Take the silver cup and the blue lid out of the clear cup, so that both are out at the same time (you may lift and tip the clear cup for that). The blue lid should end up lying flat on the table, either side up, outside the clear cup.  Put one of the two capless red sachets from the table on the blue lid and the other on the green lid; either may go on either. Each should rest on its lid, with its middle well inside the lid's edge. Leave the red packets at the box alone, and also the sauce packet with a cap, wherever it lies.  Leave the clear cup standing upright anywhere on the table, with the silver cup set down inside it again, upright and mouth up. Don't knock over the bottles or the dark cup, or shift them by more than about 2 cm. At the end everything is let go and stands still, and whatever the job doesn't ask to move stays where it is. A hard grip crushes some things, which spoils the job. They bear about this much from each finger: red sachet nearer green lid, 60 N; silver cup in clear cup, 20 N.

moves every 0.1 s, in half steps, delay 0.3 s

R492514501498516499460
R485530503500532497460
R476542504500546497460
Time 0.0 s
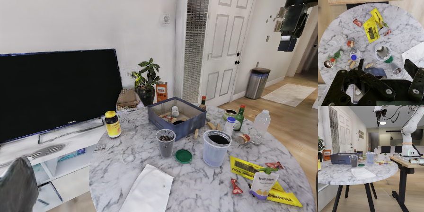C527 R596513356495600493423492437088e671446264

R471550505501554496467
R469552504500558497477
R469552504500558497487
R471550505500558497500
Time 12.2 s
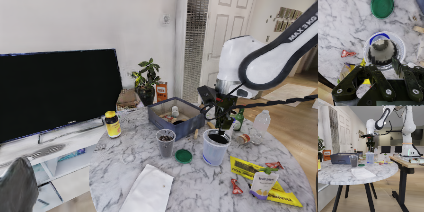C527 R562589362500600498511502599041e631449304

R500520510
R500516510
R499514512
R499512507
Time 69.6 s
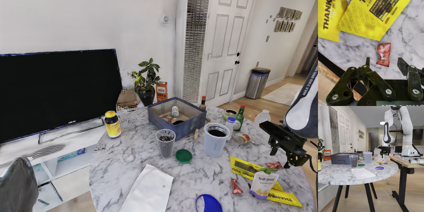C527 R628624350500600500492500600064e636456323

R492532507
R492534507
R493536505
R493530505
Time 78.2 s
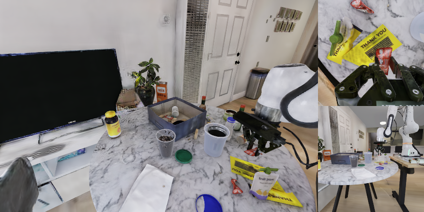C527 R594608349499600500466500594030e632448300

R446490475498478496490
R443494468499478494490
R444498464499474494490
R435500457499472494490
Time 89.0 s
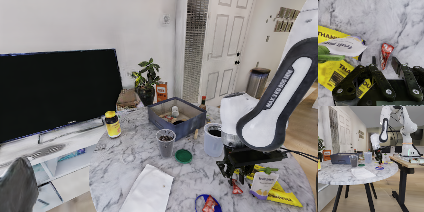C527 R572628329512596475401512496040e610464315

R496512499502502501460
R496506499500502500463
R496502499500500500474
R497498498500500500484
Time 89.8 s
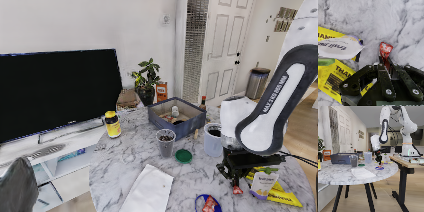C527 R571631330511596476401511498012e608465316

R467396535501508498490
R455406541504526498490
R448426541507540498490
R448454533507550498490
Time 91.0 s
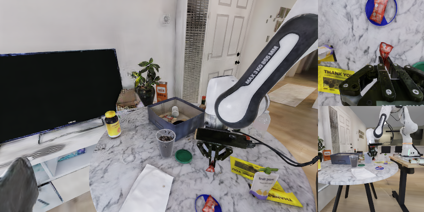C527 R550616341498598480410507544012e610461311

R452508584504560495490
R453508585502560494490
R452506584499558494490
R454516578498554496490
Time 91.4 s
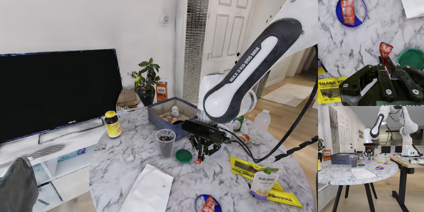C527 R541616350492598483426506568012e607465313

R459524572498548496490
R472526555498536496490
R484536536497524495490
R494538521497514495490
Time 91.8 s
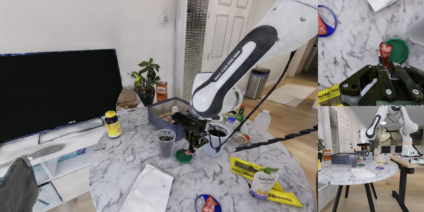C527 R533616362488598487448505585012e603470315

R497538513498508496490
R501534511498506496490
R501528511
R500518513
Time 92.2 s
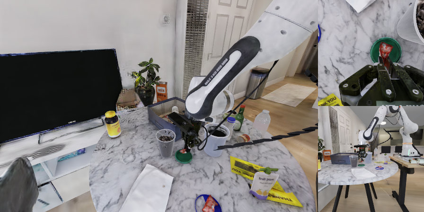C527 R530621366487598488458506591012e599475317

R500514513
R500514513
R501516511
R503518510
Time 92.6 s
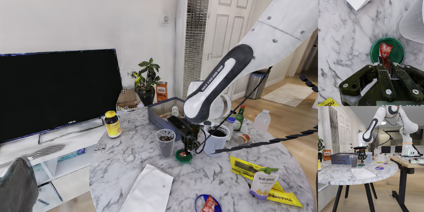C527 R530626366488598487459507591012e597478319

R503514510
R503510510
R500504510
R500500510
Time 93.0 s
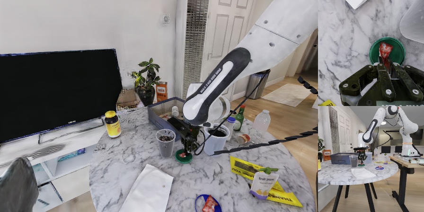C527 R530628367489598487459508591012e596480319

R501498508
R502500507
R503500505
R505500504
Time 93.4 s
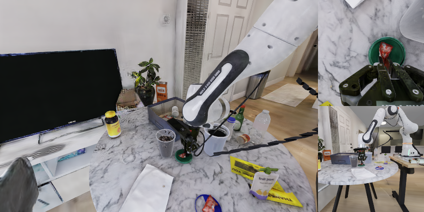C527 R530629367488598487460507591012e596480319

R505500504
hold
hold
hold
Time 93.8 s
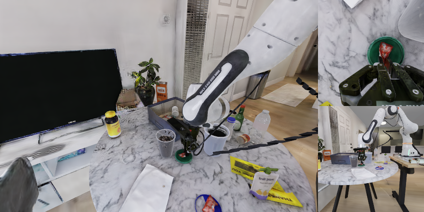C527 R530628368488598487460507592012e596480320

hold
hold
R501500498500498500530
R501500498500498500530
R501500498500498500530
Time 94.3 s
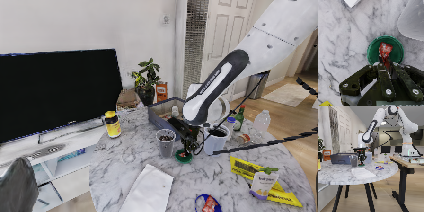C527 R530628368488598487461507592012e596480320

R501500498500498500527
R503474500500498500517
R506448499500498500508
R508424499
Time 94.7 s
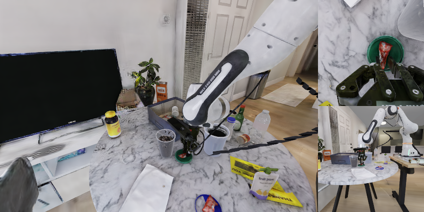C527 R530628368488598487461507592029e596480320

R514402495500498497500
R524376486505498491500
R531358476508500486500
R534346466512500484500
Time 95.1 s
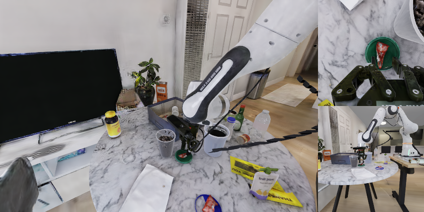C527 R529624369487598488460506592042e597478319

R535342459512500484500
R539344457514500483500
R544348461514502483500
R540392468508502486500
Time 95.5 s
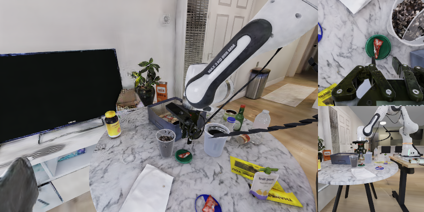C527 R530607370492599493460503591042e602468312

R535434474503502492500
R530472481
R528494487
R523500487
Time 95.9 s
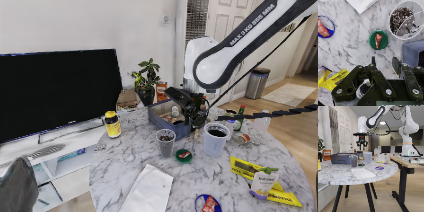C527 R531587367498600500460499591042e610458303

R517496488
R510492490
R506490492
R505490494
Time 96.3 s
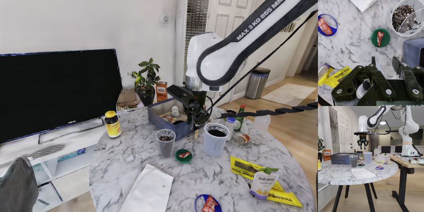C527 R534586366499600500460500592042e612457302

R504492498
R503496500
hold
hold
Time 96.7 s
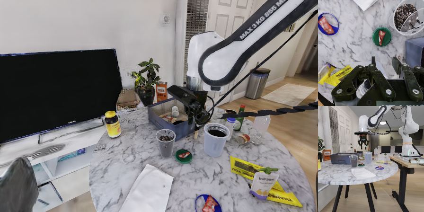C527 R535585365500600500460500592042e613456302

hold
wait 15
R496500502
R496500502
hold
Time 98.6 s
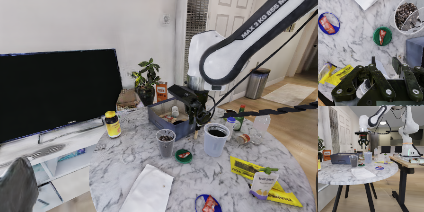C527 R535585365500600500460500592042e614456301

hold
hold
hold
hold
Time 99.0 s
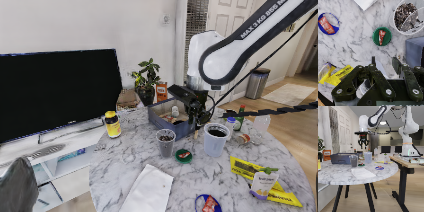C527 R535585365500600500460500592042e613456302

done
